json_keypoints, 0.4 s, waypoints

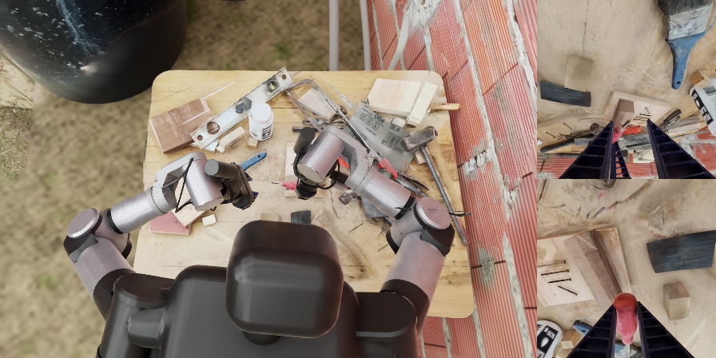R 376 -83 106, 0 3 -100, -99 14 0, 24. L 357 55 139, 22 -33 -92, 89 45 5, 41. Camera 15 -2 1302, 30 1 -95, 7 -100 1
{"right": {"points": [376.1, -86.4, 226.1, 398.2, -86.0, 106.2, 354.6, -79.9, 106.2]}, "left": {"points": [330.1, 95.2, 249.0, 383.8, 69.2, 140.6, 329.5, 41.7, 137.4]}}

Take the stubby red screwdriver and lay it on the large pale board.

{"right": {"points": [381.1, -67.6, 225.9, 390.3, -61.8, 105.9, 370.5, -65.1, 105.9]}, "left": {"points": [320.3, 79.0, 248.2, 377.6, 56.2, 140.7, 327.5, 20.5, 139.2]}}
